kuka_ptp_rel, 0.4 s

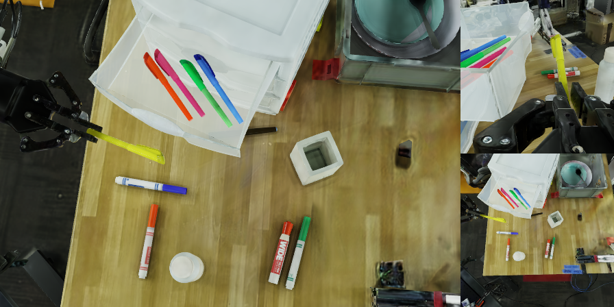R joints 33 21 6 -126 -70 96 -27, 510 100 239, 41 -87 -28, -91 -40 -9, 9. Camera 513 -197 955, 17 17 -97, 71 -70 0

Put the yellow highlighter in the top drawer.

PTP_REL {A1 -2.54, A2 -3.16, A3 -0.35, A4 11.50, A5 6.89, A6 -2.31, A7 -12.30}
GRIP(0.2)
